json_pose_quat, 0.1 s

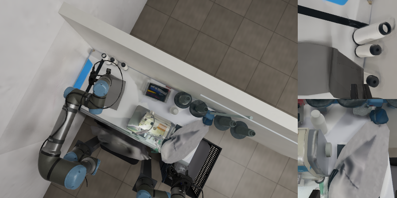R 374 -368 574, 48 -1 -88, -1 -100 1, 88. L 680 316 488, 32 28 -91, 92 16 37, 8. Camera 621 -26 1615, 4 2 -100, 46 -89 0
{"right": {"position": [0.374, -0.368, 0.574], "rotation": [0.005, 0.969, -0.006, 0.246], "gripper": 0.088}, "left": {"position": [0.680, 0.316, 0.488], "rotation": [0.035, 0.611, 0.761, 0.215], "gripper": 0.008}}

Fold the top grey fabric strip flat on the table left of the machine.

{"left": {"position": [0.679, 0.317, 0.487], "rotation": [0.035, 0.611, 0.761, 0.214], "gripper": 0.000}}
